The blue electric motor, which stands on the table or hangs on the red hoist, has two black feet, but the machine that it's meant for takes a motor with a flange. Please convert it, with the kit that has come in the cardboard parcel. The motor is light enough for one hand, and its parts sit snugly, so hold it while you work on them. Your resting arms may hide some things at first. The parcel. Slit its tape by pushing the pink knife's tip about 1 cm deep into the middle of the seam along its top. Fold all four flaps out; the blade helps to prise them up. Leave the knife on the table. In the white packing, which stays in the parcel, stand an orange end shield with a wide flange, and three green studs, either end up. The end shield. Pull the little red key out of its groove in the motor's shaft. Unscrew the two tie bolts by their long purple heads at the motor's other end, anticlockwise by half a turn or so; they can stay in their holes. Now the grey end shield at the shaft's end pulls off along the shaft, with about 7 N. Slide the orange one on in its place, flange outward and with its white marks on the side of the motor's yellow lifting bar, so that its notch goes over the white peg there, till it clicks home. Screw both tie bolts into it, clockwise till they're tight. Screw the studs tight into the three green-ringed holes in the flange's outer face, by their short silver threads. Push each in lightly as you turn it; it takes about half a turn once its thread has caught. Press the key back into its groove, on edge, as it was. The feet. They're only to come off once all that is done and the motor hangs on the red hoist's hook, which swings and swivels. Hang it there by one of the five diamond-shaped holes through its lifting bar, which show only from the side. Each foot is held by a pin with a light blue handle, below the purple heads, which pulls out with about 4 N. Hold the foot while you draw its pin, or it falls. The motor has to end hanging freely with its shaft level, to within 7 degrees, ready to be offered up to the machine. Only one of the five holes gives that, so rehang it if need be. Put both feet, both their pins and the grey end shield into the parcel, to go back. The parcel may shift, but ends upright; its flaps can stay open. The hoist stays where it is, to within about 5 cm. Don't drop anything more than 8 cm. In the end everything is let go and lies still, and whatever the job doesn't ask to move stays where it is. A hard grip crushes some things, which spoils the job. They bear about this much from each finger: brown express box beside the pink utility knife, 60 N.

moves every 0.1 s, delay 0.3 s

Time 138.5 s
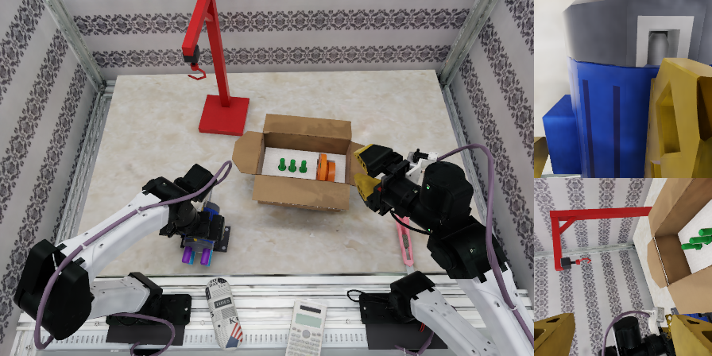C561 R541660347441529575516596475060 L452724335502599511600499491092

L503502506
L503502506
L503502505
L503501504
L502500503
L502499501
hold
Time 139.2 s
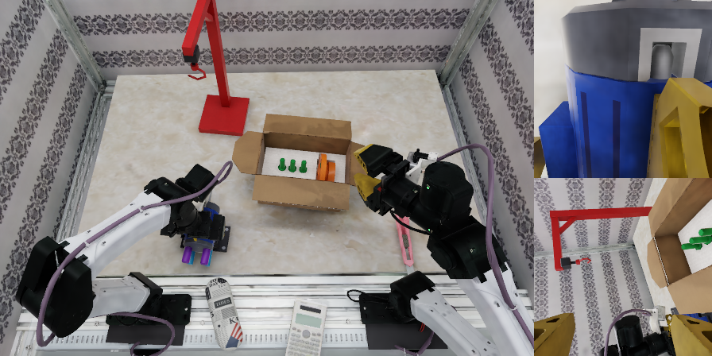C561 R541660347441529575516596475060 L452725336502599512600499492092

hold
hold
L500499500500501500460
L500500500500501500460
L500499500500501500460
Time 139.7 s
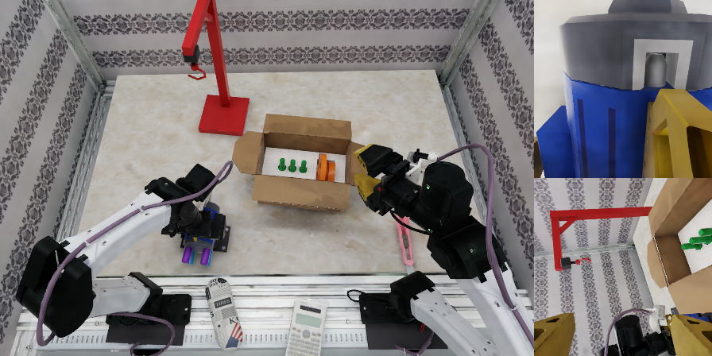C561 R541660347441529575516596475060 L452725336502599512600499492092

L500500500500501500460
L500499500500501500460
R492499501500499501500 L500495500
R484498502500498502500 L500490500
R471495504501496504500 L500482500500499499490
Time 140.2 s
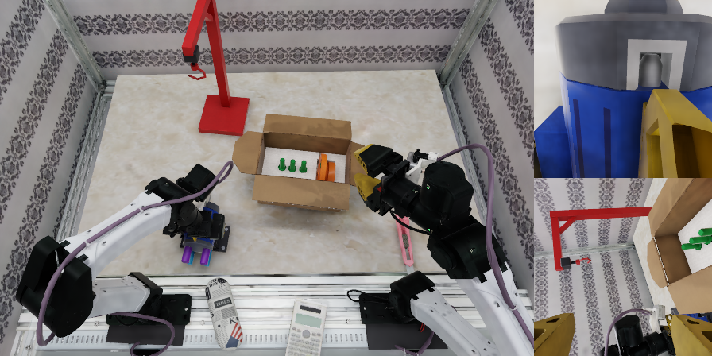C561 R540660347441529575516596475060 L452725337502599513600499492086

R463494507502496505500 L500475501501498498490
R466493509502497505500 L500470501501497498490
R466491510503498506500 L503465505504494494490
R465487510504499507500 L506460511507491491490
R460486507504497507500 L507457513509488488490
R472488507503499506500 L508461513508490488490
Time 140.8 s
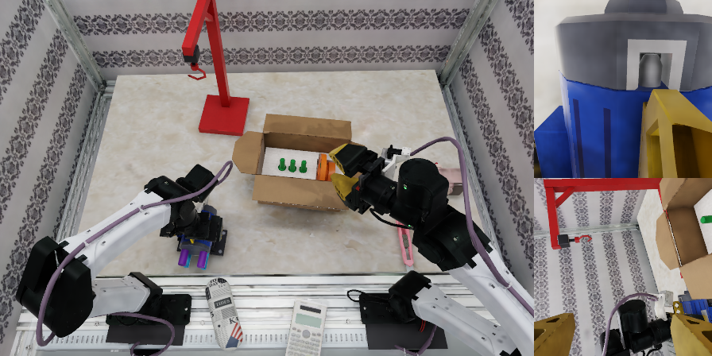C561 R527660347432527568516596477060 L451723334499600508600501492086

R473486508504500507500 L508461513508489487490
R469483507504499508500 L508461513508487486490
R460479505505496509500 L508457514509485484490
R470481505504497507500 L509460514510488485490
R470477507505497509500 L509457516510487484490
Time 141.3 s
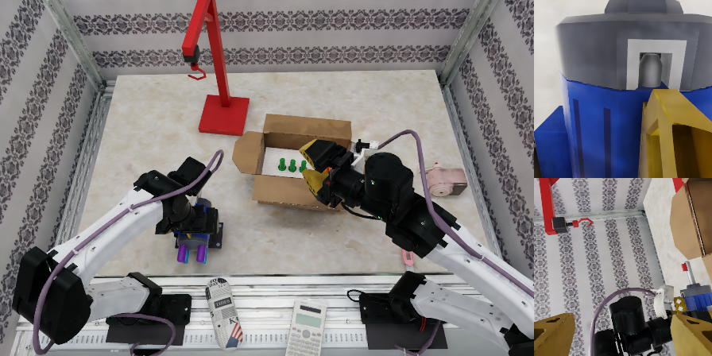C561 R513660350427524564514597479060 L449717335502599511600498503086

R467470508507495511500 L509454519511486483490
R464469507507494512500 L509453520511485483490
R468473506506493511500 L510445524513483481490
R473473503506493511500 L510440526514481479490
R481471500506494510500 L511434530514479477490
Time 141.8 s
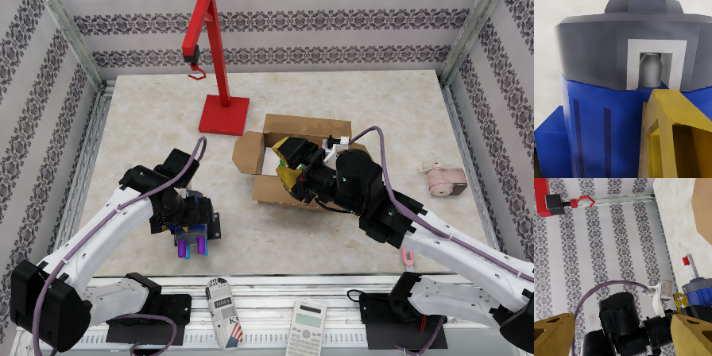C561 R499661353422520559511598482060 L448711337507599513598490520086

R487472498505495508500 L512431532515478476490
R492475496504496506500 L515430533516478476490
R494477496503497505500 L518431533515478476490
R494480497502497504500 L517444526513484480490
R494482497502497504500 L519444528513484480490
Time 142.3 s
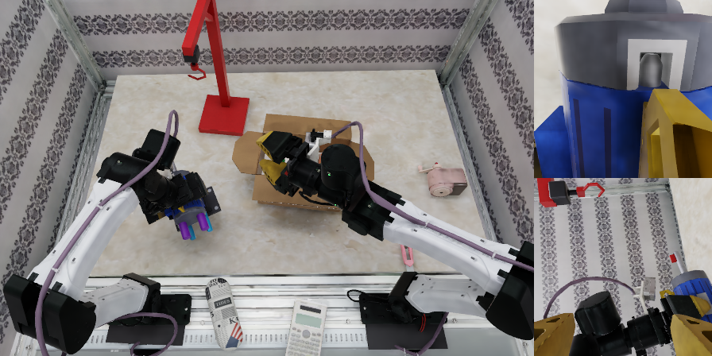C561 R493659355419514557506599485060 L447698345516596523587475543086

R495486497501498503500 L521441531514483480490
R497494497 L520445529514486482490
R498500498 L525438533517485480490
L527437532517484480490
L527439532517486481490
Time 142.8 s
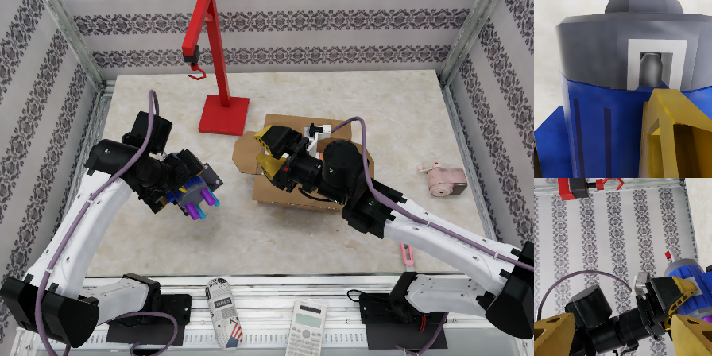C561 R491654354417509555503599488060 L450687351521593531571464561086

L526440531518487483490
L523443528518488484490
L522445528519489485490
L519446527519490486490
L517447527519491487490
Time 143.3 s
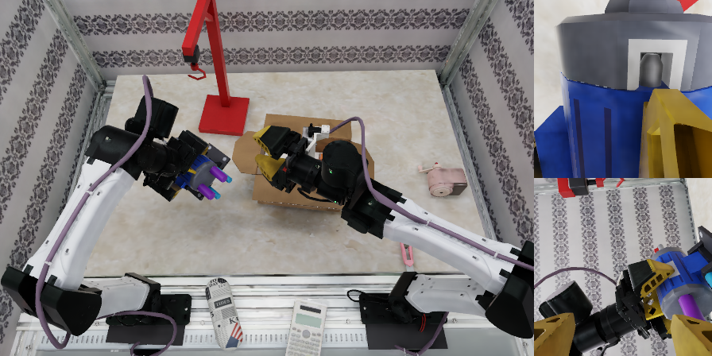C561 R491654354417509555502599488060 L456679356525590537555456571086

L515448527520493488490
L514449526520494488490
L514449525520494488490
L515448526520494488490
L517446526521495488490
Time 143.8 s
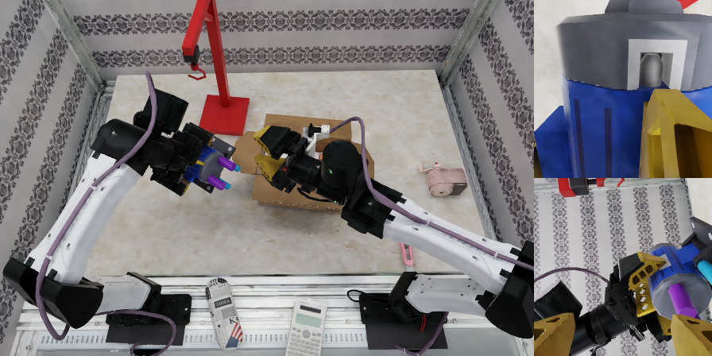C561 R491654354417509555502599488060 L459675358525589539546453576086

L515448525521496489490
L512450524520497490490
L510452523520498490490
L510452523520498490490
L510453522520498490490
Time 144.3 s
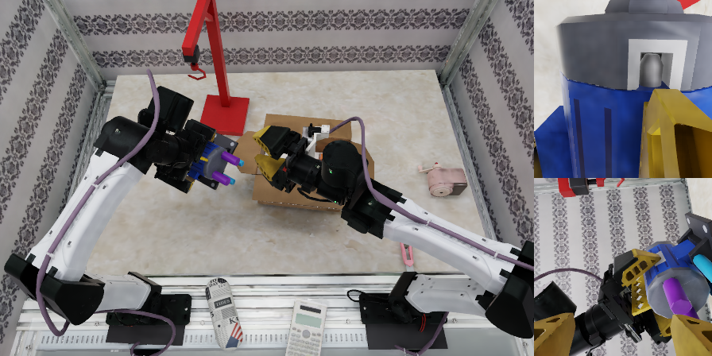C561 R491654354417509555502599488060 L461673359524588541541452578086

L510453522520499490490
L509456521519499491490
L509462519517500492490
L508471516514500493490
L506479512511500495490
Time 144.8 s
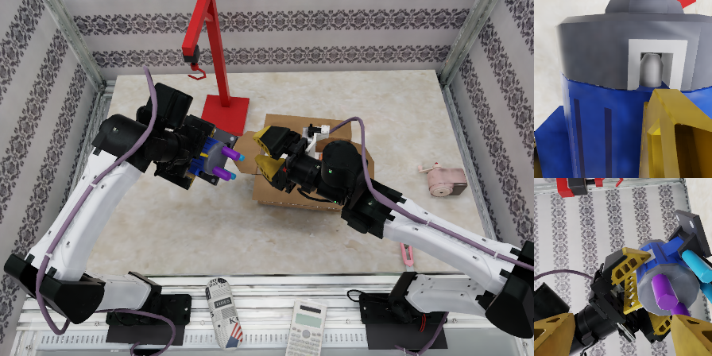C561 R491654354417509555503599487060 L462670360525586545539449576086

L505484509509500496490
L503487506507500496490
L503489504506500497490
L502494503503501498490
L502498502
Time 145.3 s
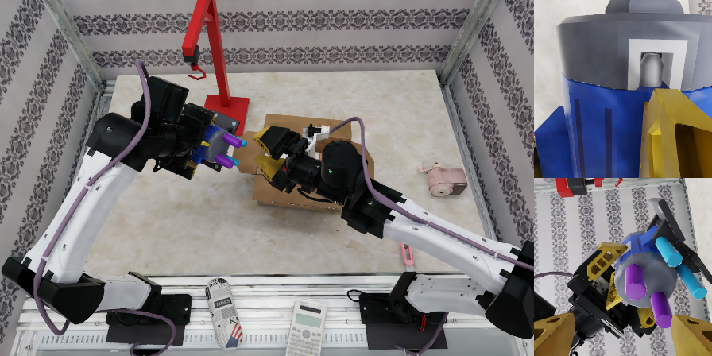C561 R491654354417509555503599487060 L463664364528580553536440571086

L501502501
L501502501
L501502501
R498499502 L501502501
R495499503 L502502500
R490500505500500499500 L502502500
R485502507499501498500 L502502500
R486503507 L501502501
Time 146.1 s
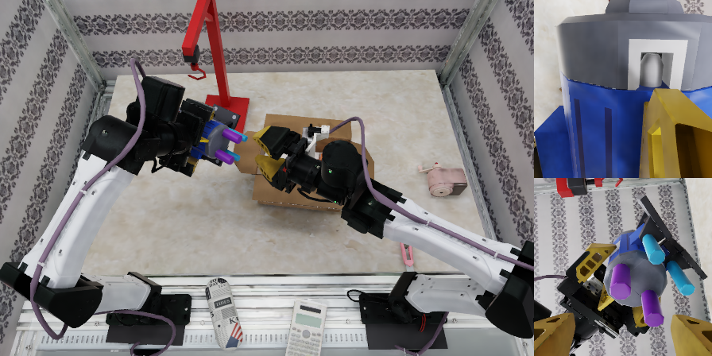C561 R491654354417509555502599487060 L464661364530577556535436569086

R490503507 L502502500
R493504509500503499500 L502502500
R492504511500503499500 L502502500
R494503509 L501502501
R494502509 L501502501
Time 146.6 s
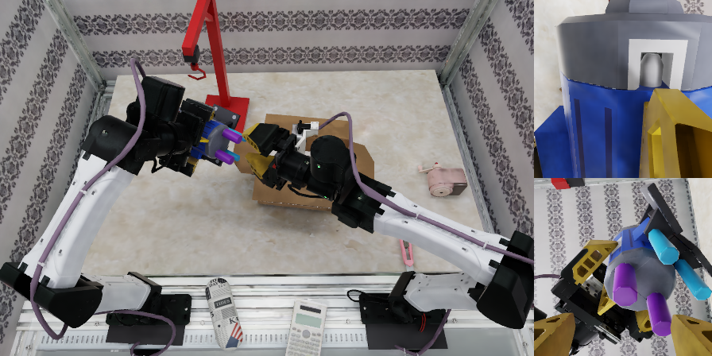C561 R486653355416510553504599487060 L464661364530577556535436569086

R495500509
R493499510
R493500510
R494499509
R494498509501503501500
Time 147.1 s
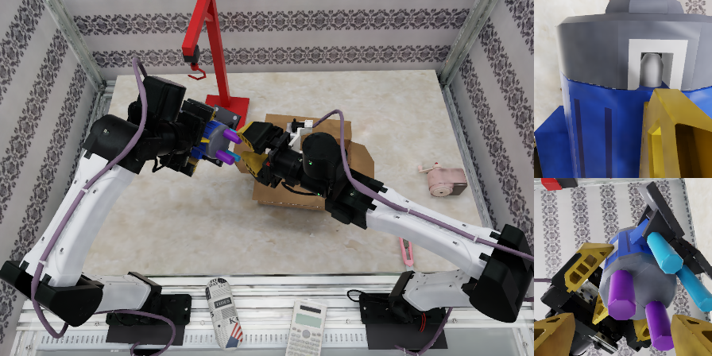C561 R483655357416512553505599486060 L464662365530577556535437569086

R496496508502503502500
R497495507502502502500
R499497506502502502500
R499496505502502502500
R500496505502502502500
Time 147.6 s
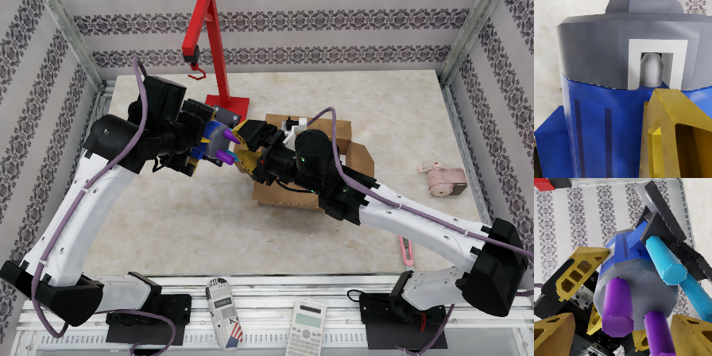C561 R481656358416513553506599485060 L464662365530577556535437569086

R500496505502502502500
R500496505502502502500
R500496504502502502500
R501497503
R501498502
hold
R500502501
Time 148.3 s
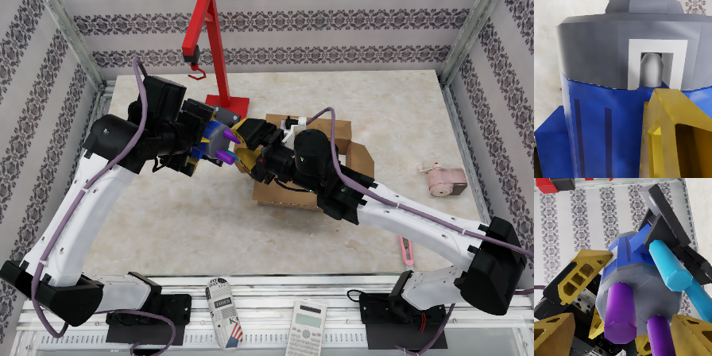C561 R480655359417511554505599486060 L464662365530577556535437569086

R500503500
R500503500
R500503500
R500503500
R500503500
R500503500
R500503500
R500503500
R500502500
R500502500
R500502500
R500502500
hold
R501502500499500499460
R501502500499500499460
R500502500499500499460
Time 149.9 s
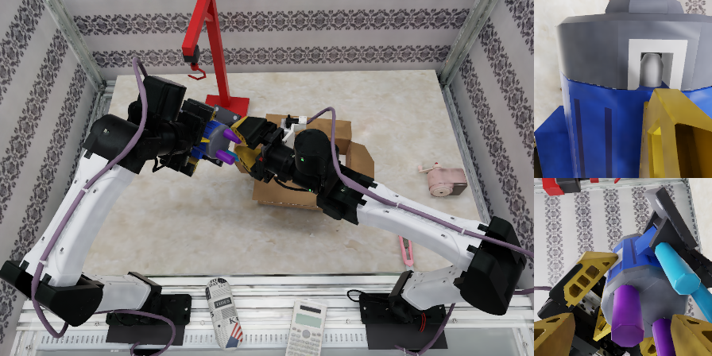C561 R480654360417510555504599487060 L464662365530577556535437569086

R500501499500500499479
R500501499500500500484
R501501500500500500484
R501501500500500500484
R500501500519498487490
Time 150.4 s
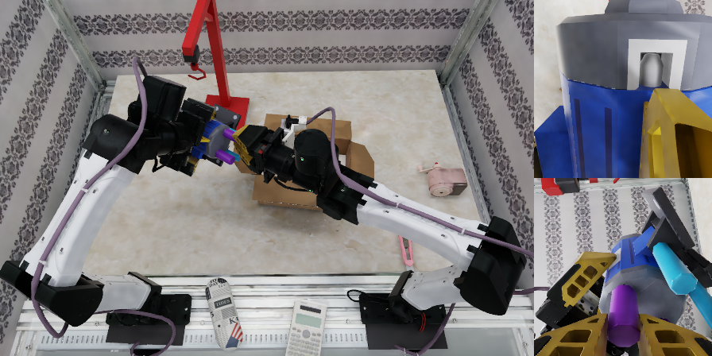C561 R480655360417510555504599487017 L464662365530577556535436569086

R500501499538496474490
R500501500554494464490
R500501500562493459490
R500501500566493456490
R500500500568492455490
R500500499569492454490
R500500499570492454490
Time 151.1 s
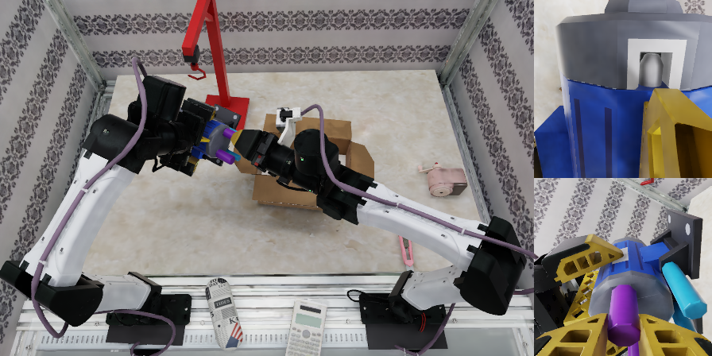C561 R480655360417511555534587535017 L464662365530577556535436569086

R500500499570492453490
R500500499570491453490
R499500498570491453490
R499500498570491453490
R499500498570491453490
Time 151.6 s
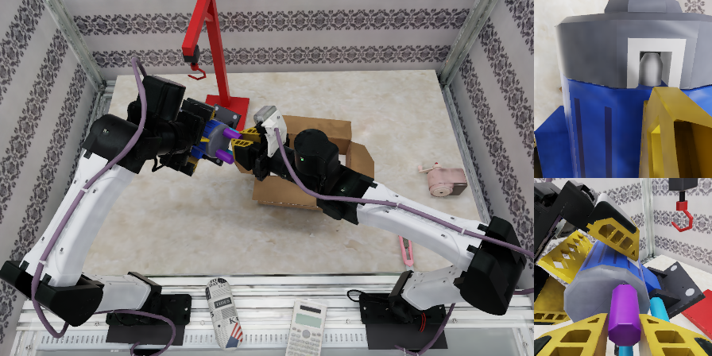C561 R481655360418511556556508582017 L464662365530577556535436569086

R499500498570491453490
R499500497569491453490
R499500497569491454490
R499501497569491454490
R499501497568491454490
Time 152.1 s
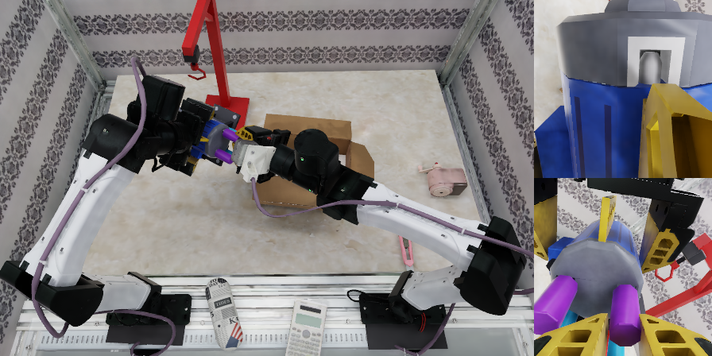C561 R481654361418510556526419553017 L464662365530577556535436569086

R499502497549493466490
R499502497530495479490
R499502497515497489490
R499503497506498494490
R499503497502498497514
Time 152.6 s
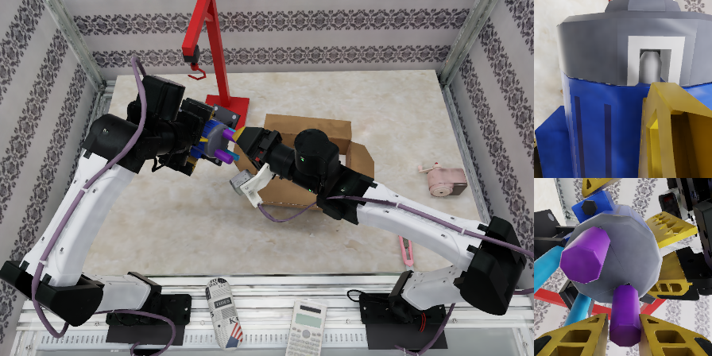C561 R481654361418510556476405482017 L463662365530577556535436569086

R499503497500499498511
R499502497499499499509
R499502497
R499501497 L497500501
R499500498 L497500501
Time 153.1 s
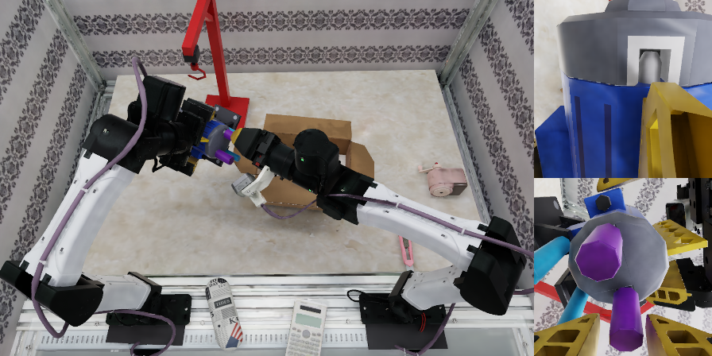C561 R481654360418511556469409472028 L464662365531577556536436568086

R503499495 L497500501
R508498493 L497500501
R512501486499500501508 L498500501
R515503479500500502508
R509509473500500502522
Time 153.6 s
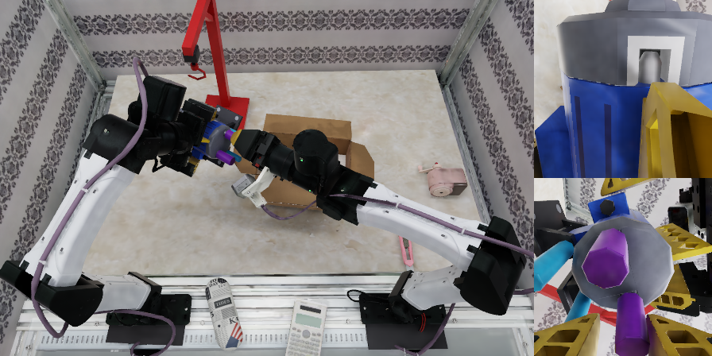C561 R481655360418512556468409473028 L465662364531577555536436568086

R503511475500501502518
R501507485500503503510
R502500493501504505509
R504493496502505507508
R504489498483507520505
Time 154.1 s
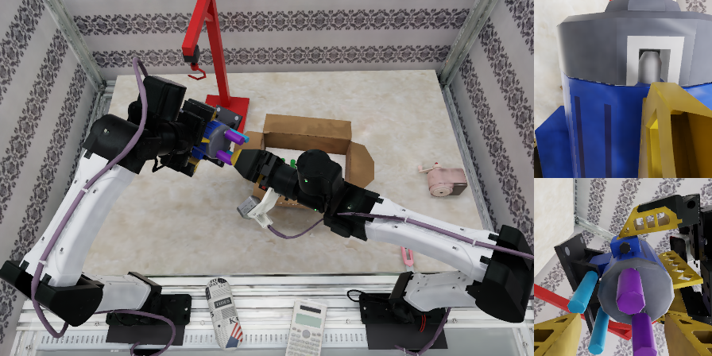C561 R481662350416516551466410473052 L465662364531577555536436569086

R505486499463510532500
R506482503447512542500
R506481503439513548500
R505481502435513550500
R505481502433514552500
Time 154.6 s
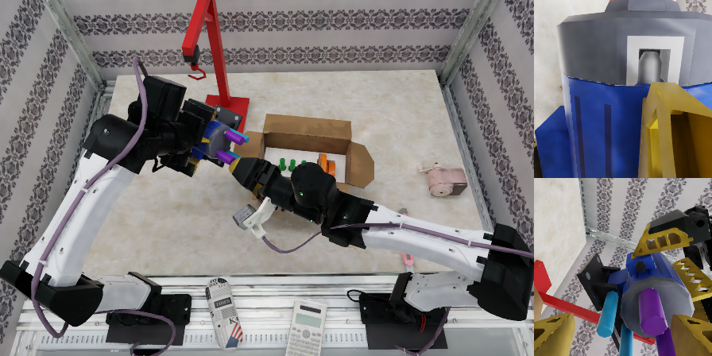C561 R481666348417518552475403493060 L465662364531577555536436569086

R505481502432514552500
R505481502432514552500
R505481502432513553500
R505481502431513553500
R505481502431513553500
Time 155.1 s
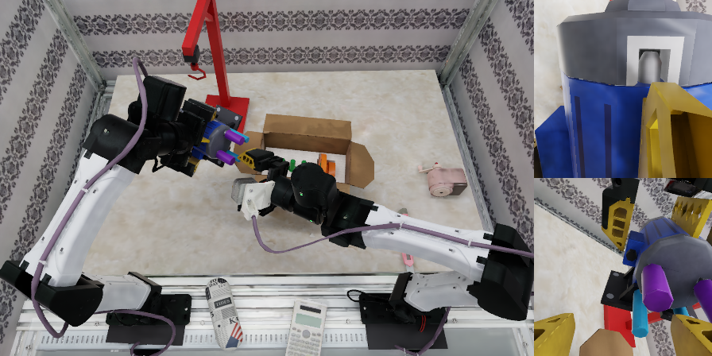C561 R481666348417518553526429565060 L465662364531577555536436569086

R505482502431513553500
R505482502431513552500
R505482502432513552500
R505482502432513552500
R506482503432513552500
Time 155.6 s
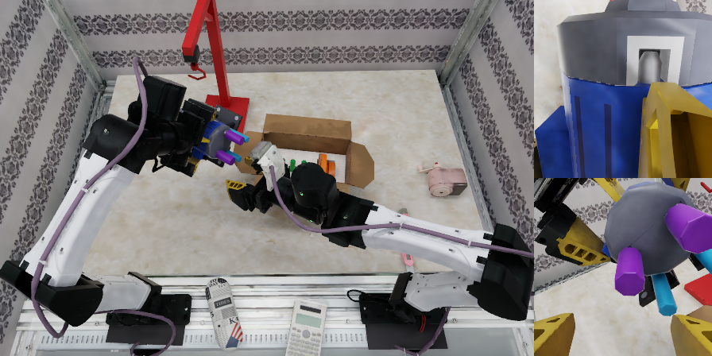C561 R481666348417518553556520581060 L465662364531577555536436569086

R506482503432513552500
R506482503432513552500
R503482505451510540500
R500483507471507527500
R497484509487505517500
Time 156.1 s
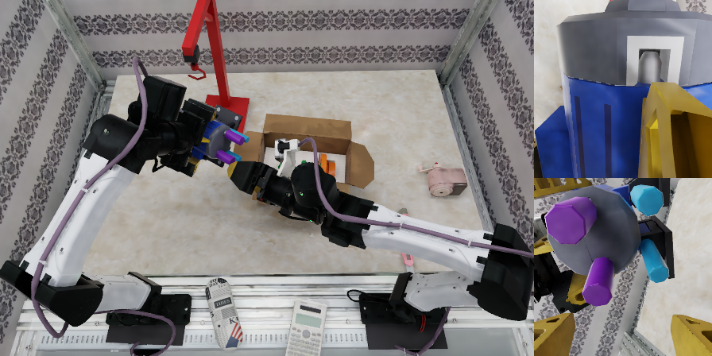C561 R481666348417517553532592520060 L465662364531577555536436569086

R494484510495504512500
R492486511499503509500
R492484512501503508500
R494481511502503507500
R493481512503503507500 L503500498
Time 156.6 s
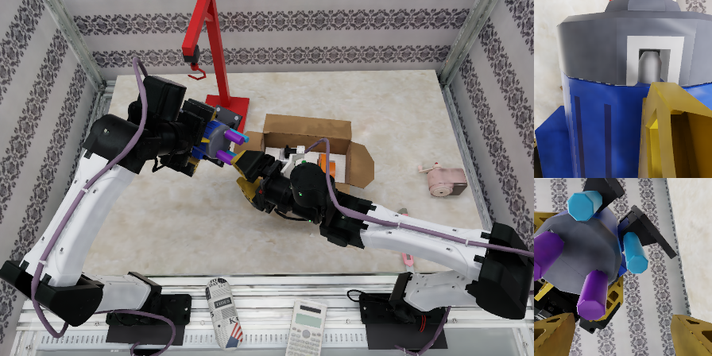C561 R480667348417517553510598485060 L464662365531577556536436569086

R492481512503503506500 L503500498
R493481512503503506500 L504500497
R494481510503503506500 L505500497
R496481509503502507500 L507500496499503498490
R497480508503502507500 L508500495499503497490
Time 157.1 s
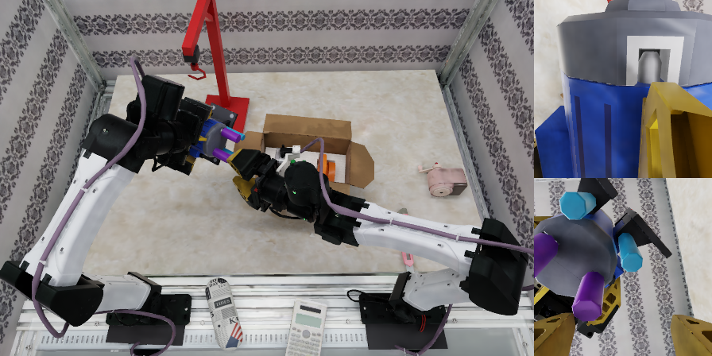C561 R478667350417517554510598483060 L462662366527577557535436569086

R497480508503502507500 L508500495499503497490
R497480508503502507500 L508500496499503497490
R497480507503502506500 L508500496499503497490
R497480506504502506500 L508500495499503497490
R496480506504502506500 L508500495499503497490
R497480507504502506500 L509500495499504497490
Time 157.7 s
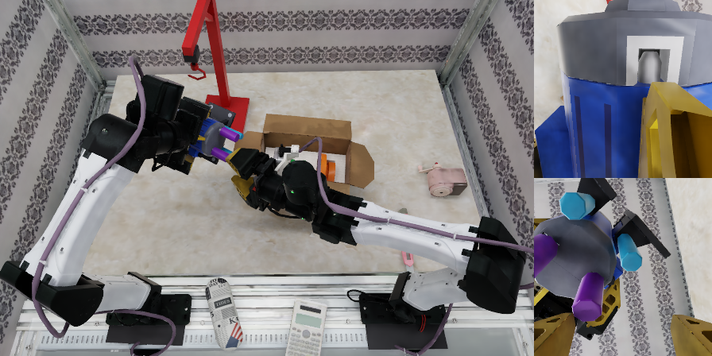C561 R477668350418517554509598483060 L461662366526577558534436569086

R498480507504502506500 L509500495499504497490
R498480507504502506500 L509500495499504497490
R497480507504502506500 L509500495499504497490
R499480505504502506500 L509500495499504497490
R502480504504502506500 L509500495499504497490
R507479501504502506500 L509500495499504497490
R511479499504502506500 L509500495499504497490
R512479498504502506500 L509500495499504497490
R514480497503502506500 L508500495499503497490
R515484496503502505500
R515489496502502504500 L493500503501497501490
R515493495502502503500 L492500504501496502490
R514495496501502502500 L493500503501497502490
R514496496 L494500503501497502490
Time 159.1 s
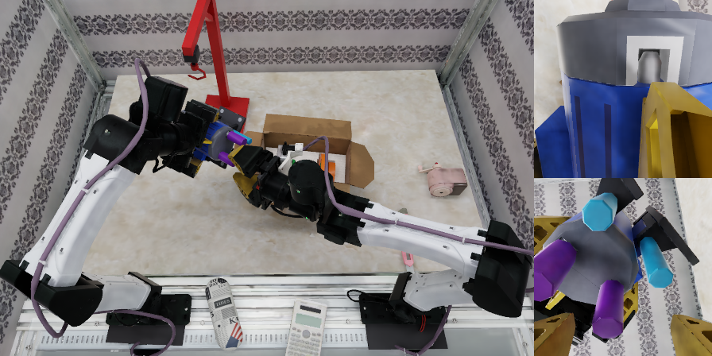C561 R479663349417513554506599485060 L466662364534577554536436568086

R512497497 L494501503501497502490
R511499497 L494501503501497502490
R509502498 L495500502
R508502499 L497500501
R508502499 L498500500
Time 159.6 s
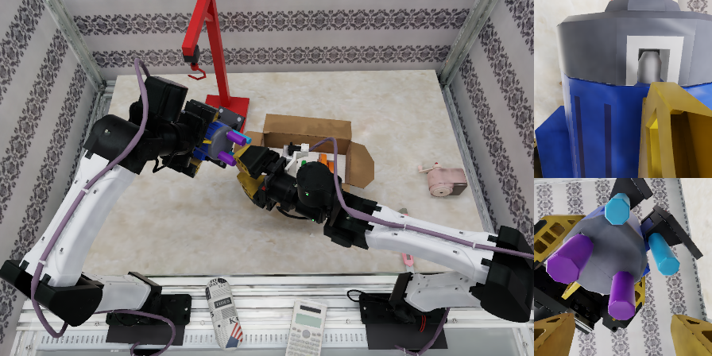C561 R481661348417511554504599486060 L466662364533577555536436568086

R508502499
R507501499
R504501500
hold
R500502500
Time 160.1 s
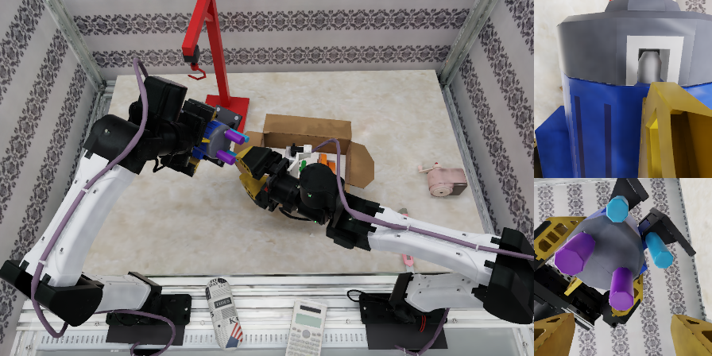C561 R483661347417511555503599486060 L465662364531577556535436569086

R500502499
R500502499
R499502499
hold
hold
hold
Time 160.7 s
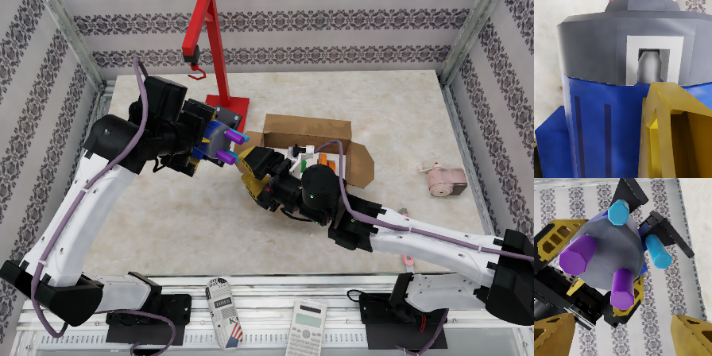C561 R484661347418511556503599486060 L465662364531577556535436569086

R498500501
R496499502500501499500
R492500505
R489500507
R486499510
R485495510
R486490510
R487488510502500502500
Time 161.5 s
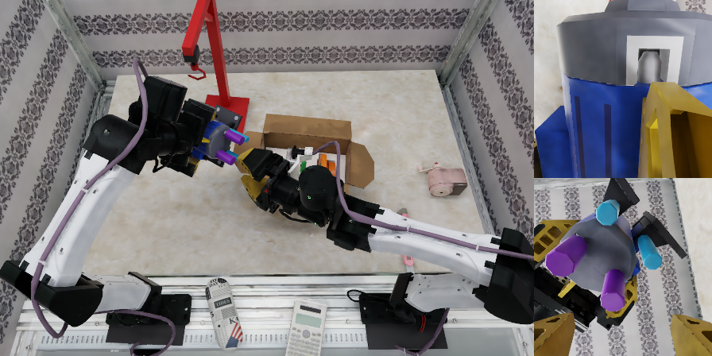C561 R483664348418513556505599485060 L465662364531577556535436569086

R487488511503500503500
R487488511503500503500
R489488509503500503500
R490484508503500504500
R492483507503500504500
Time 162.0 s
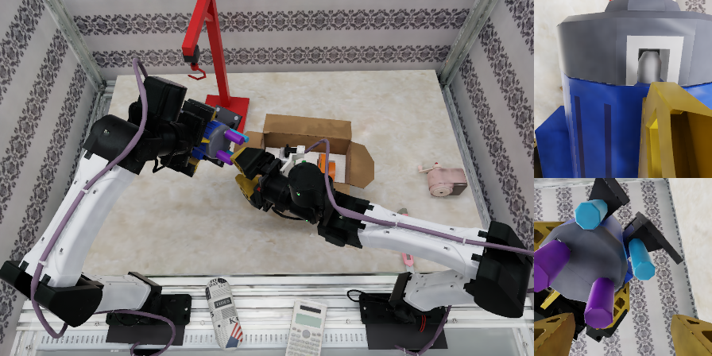C561 R479666349419516556508598484060 L464662364531577556535436569086

R493483507503500504500
R493485507503500504500
R494486507503500504500
R494488505503500504500
R497490503503500503500
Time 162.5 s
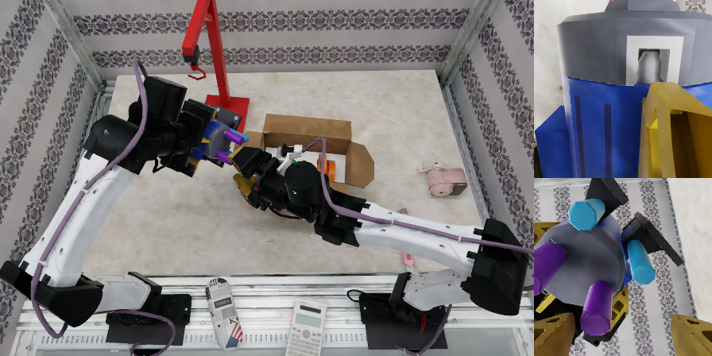C561 R478665350419516556508598484060 L464662364530577556535436569086

R498492502
R500495501
R500498501
hold
hold
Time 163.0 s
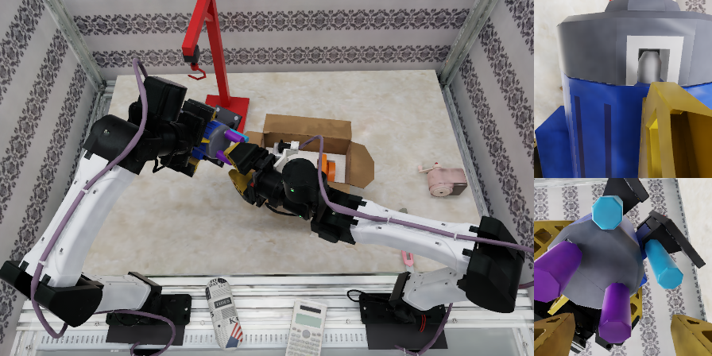C561 R476662351418512556505599486060 L464662364530577556535436569086

R501502501
R501502501
hold
hold
hold
hold
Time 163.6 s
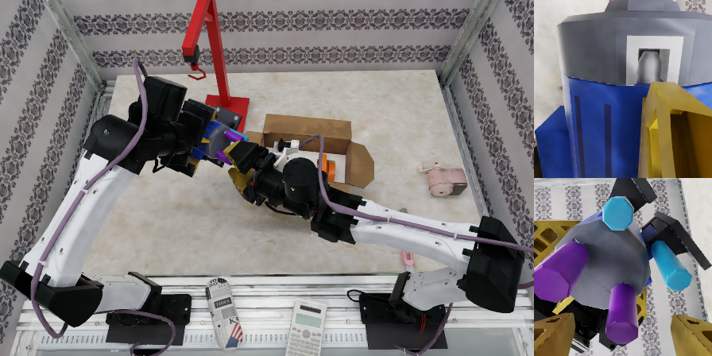C561 R476662351418511557504599487060 L464662364530577556535436569086

R500502499
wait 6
R500502500499499499460
R500502500499499500460
R500501500499500500460
R500501500499500499479
R500502500499500499484
R500502499499500499484
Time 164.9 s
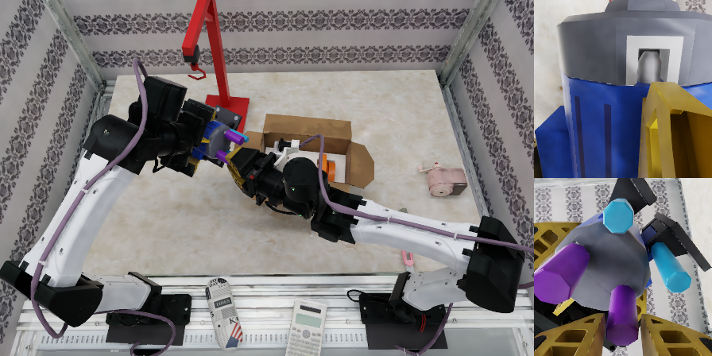C561 R477662351418511557504599487019 L464662364530577556535436569086

R500502500499500499484
R500502499518497486490
R500502499537495473490
R500502500553493462490
R500502500562492457490
R500501499566492454490
R500501499568492452490
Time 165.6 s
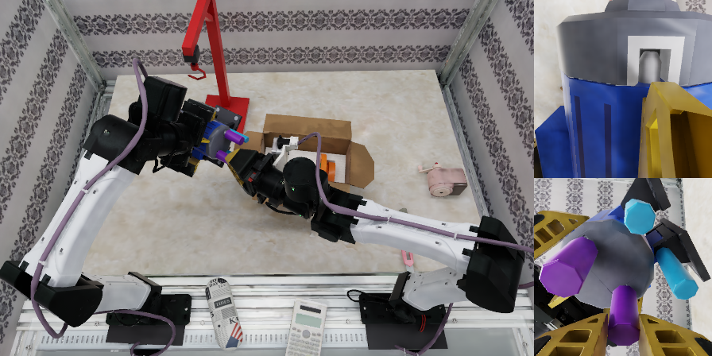C561 R477662351418511557517598505017 L464662364530577556535436569086

R500501499569491452490
R500501499570491451490
R500501499570491451490
R500501500570492451490
R500501499570492451490
